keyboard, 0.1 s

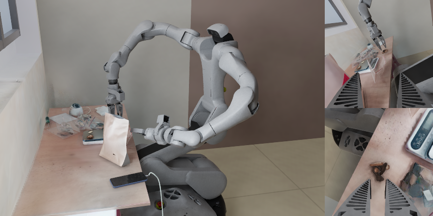R -286 802 1970, 4 100 -4, -78 1 -62, 40. L -106 716 1580, -54 32 78, 81 46 37, 103. Base. Camera 834, 0 34 94, 100 0 0

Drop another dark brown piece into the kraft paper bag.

R> f2 s1 x1
